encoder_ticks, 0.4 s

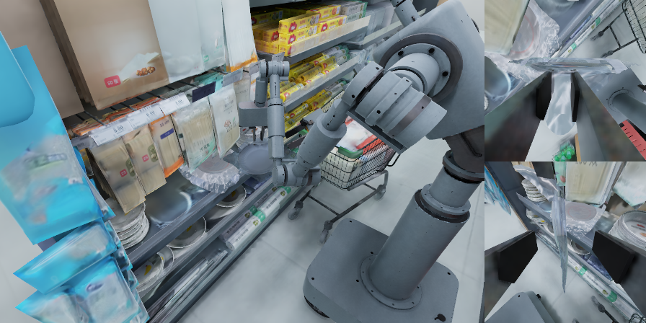R joints -6 76 7 -117 -3 67 54, 372 49 238, 61 57 -55, 68 -73 0, 77. L joints -157 -101 131 -113 -8 127 -2, 450 169 262, 10 -10 -99, -70 -71 0, 21. Camera -89 891 850, 52 -60 -61, -76 -65 0
1981,2914,2123,720,2017,2812,2663,77,259,904,3535,766,1952,3497,2020,21

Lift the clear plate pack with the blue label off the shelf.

1977,2974,2118,858,1997,2710,2664,69,259,903,3537,766,1953,3496,2020,0
